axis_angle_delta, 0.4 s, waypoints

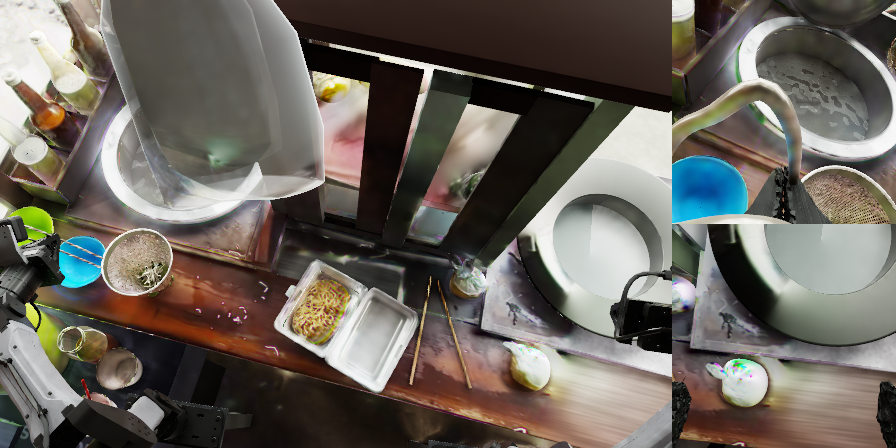R 269 -475 308, 45 0 -89, 0 -100 0, 94. L 277 530 245, 87 5 -50, 20 -95 25, 3. Camera 53 -15 1065, 37 5 -93, 14 -99 0

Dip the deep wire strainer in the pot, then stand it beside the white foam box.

left position: -0.3 -0.4 2.3; rotation: -0.72 0.69 0.07 2.3; gripper: 0.0
